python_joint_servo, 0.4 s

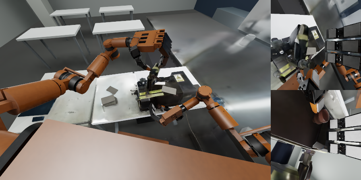R joints 143 -73 -138 -58 -68 -100 6, 454 -95 52, 88 40 -26, 27 -87 -42, 45, tips -133 -53 131, -146 -105 131, -122 -132 129, -99 -157 116. L joints -147 -91 -74 45 -113 -84 -88, 534 3 392, 6 -9 -99, 62 -78 11, 49, tips -133 60 129, -143 115 128, -118 142 127, -94 167 116. Torso joints 576. Base. Head 12 51. Camera 84 11 739, 59 13 -79, 19 -98 -2
right.servo_j([2.493, -1.272, -2.405, -1.018, -1.183, -1.742, 0.112])
right.gripper.move(0.045)
right.move_thumb(-0.133, -0.053, 0.131)
right.move_index(-0.146, -0.105, 0.131)
right.move_middle(-0.122, -0.132, 0.129)
right.move_ring(-0.099, -0.157, 0.116)
left.servo_j([-2.574, -1.590, -1.284, 0.786, -1.970, -1.463, -1.539])
left.gripper.move(0.049)
left.move_thumb(-0.133, 0.060, 0.129)
left.move_index(-0.143, 0.115, 0.128)
left.move_middle(-0.118, 0.142, 0.127)
left.move_ring(-0.094, 0.167, 0.116)
torso.move(0.576)
base.move(0.000, 0.000, 0.000)
head.move(0.201, 0.898)

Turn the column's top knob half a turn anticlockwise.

right.servo_j([2.455, -1.247, -2.387, -1.053, -1.159, -1.741, 0.089])
right.gripper.move(0.047)
right.move_thumb(-0.133, -0.052, 0.132)
right.move_index(-0.149, -0.107, 0.131)
right.move_middle(-0.126, -0.135, 0.129)
right.move_ring(-0.103, -0.161, 0.116)
left.move_thumb(-0.132, 0.060, 0.129)
left.move_middle(-0.118, 0.141, 0.127)
head.move(0.199, 0.899)
